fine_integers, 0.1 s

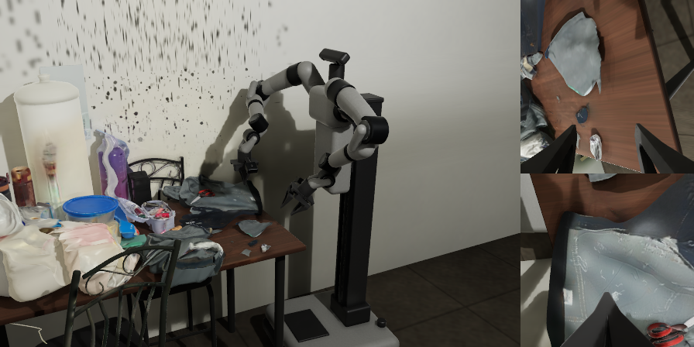R 331 -94 142, 1 1 -100, 100 -1 1, 0. L 231 122 98, 58 -26 -77, -75 20 -63, 47. Camera 911 1702 867, -32 -88 -34, -94 34 0
33071,-9358,14211,22229,22115,214,0,23096,12244,9802,-16012,21516,-8330,4720

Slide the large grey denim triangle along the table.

34133,-3046,11443,22084,22344,149,0,21463,10341,7786,-14212,21088,-10280,4836
